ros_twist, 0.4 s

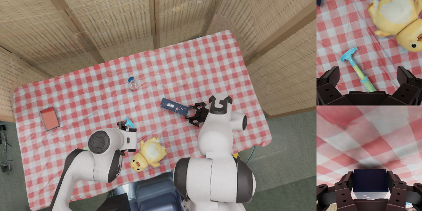R 460 -335 31, 40 56 -72, -81 58 1, 50. L 407 18 227, 3 -10 -99, -96 28 -6, 85. Camera 353 -126 1210, 16 -4 -99, -26 -96 0

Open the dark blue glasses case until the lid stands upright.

right_twist: {linear: {x: 0.001, y: 0.002, z: -0.014}, angular: {x: -0.01, y: 0.01, z: 0.02}}
right_gripper: {position: 0.010}
left_twist: {linear: {x: 0.082, y: -0.258, z: -0.103}, angular: {x: -0.10, y: -0.03, z: -0.30}}
left_gripper: {position: 0.085}
